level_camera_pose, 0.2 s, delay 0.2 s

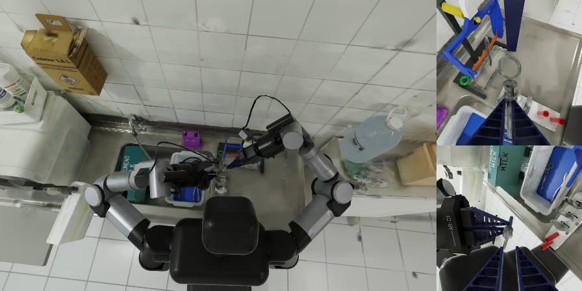R 55 865 247, -77 61 -19, 57 79 21, 19. L -7 906 227, 67 70 24, 34 -1 -94, 10. Camera 1326, 1 93 37, 100 -1 0
R514716312423561481557579521019 L498726307567570524534499406010

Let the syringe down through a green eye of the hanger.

R512716311429568482569572499026 L498726307567570524534499406000
